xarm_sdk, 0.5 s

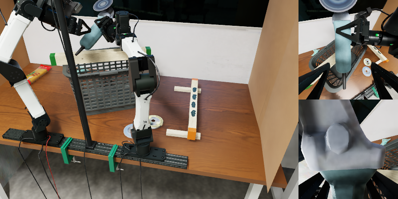R 359 36 468, 52 86 -1, 39 -24 -89, 62. L 229 69 496, 74 -42 -53, -47 -88 4, 87. Camera -777 -413 853, 81 14 -56, 18 -98 1
right.set_servo_cartesian([359.0, 36.1, 468.4, -90.3, -27.6, -30.9])
right.set_gripper_position(532)
left.set_servo_cartesian([228.6, 69.0, 495.8, 175.5, -58.0, -24.2])
left.set_gripper_position(750)

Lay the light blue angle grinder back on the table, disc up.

right.set_servo_cartesian([351.0, 33.1, 484.8, -88.5, -29.1, -31.3])
right.set_gripper_position(183)
left.set_servo_cartesian([236.7, 77.5, 495.5, 179.4, -58.7, -24.2])
left.set_gripper_position(762)
